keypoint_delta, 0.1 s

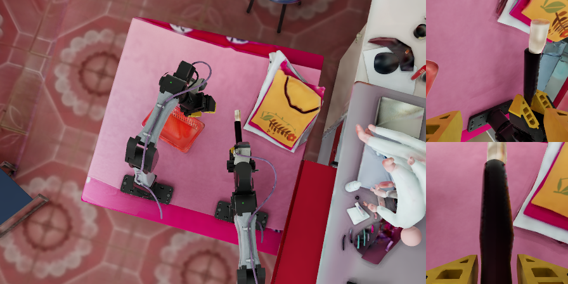R 97 1818 313, -4 50 87, 100 1 4, 23. L -25 1749 436, 59 77 -22, 80 -60 5, 54. Camera 1957, 0 98 18, 100 0 0

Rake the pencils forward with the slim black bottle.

R515494488545508498499508492 L459490491485525525467513520
